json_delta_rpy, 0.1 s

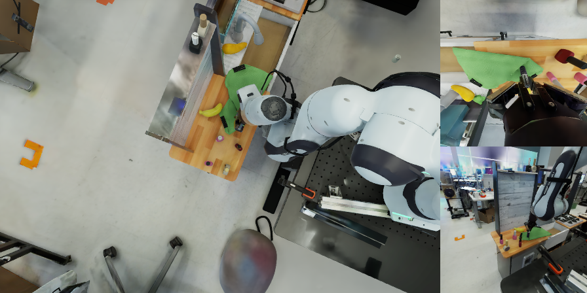R 595 -32 75, 25 1 -97, -4 100 0, 16. Camera 584 162 1259, 2 -5 -100, -91 -42 0

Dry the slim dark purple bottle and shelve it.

{"arm": {"position": {"x": 1.1, "y": 0.1, "z": 21.1}, "grip": 0.00}}
